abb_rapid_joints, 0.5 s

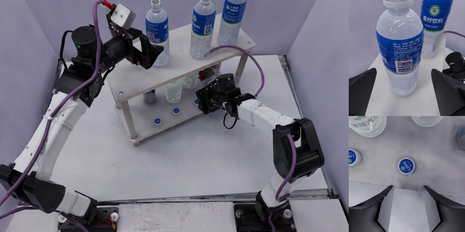R joints 20 98 64 -9 -11 -10, 410 -124 108, 62 44 -66, 58 -82 0, 44. L joints -24 84 96 -12 22 0, 387 72 457, 71 -71 1, -71 -71 0, 84. Camera -169 14 942, 53 -1 -85, -2 -100 0
T_ROB_R: MoveAbsJ [20.1,97.8,64.2,-8.6,-11.4,-9.7], vmax, fine, tool0;
T_ROB_R: g_MoveTo 44.1;
T_ROB_L: MoveAbsJ [-24.3,83.7,95.9,-11.8,22.5,-0.2], vmax, fine, tool0;
T_ROB_L: g_MoveTo 84.0;

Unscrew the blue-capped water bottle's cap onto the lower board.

T_ROB_R: MoveAbsJ [17.9,87.7,56.6,-13.1,-13.6,-12.0], vmax, fine, tool0;
T_ROB_R: g_MoveTo 44.4;
T_ROB_L: MoveAbsJ [-20.2,77.0,91.4,-15.4,27.2,0.0], vmax, fine, tool0;
T_ROB_L: g_MoveTo 84.5;
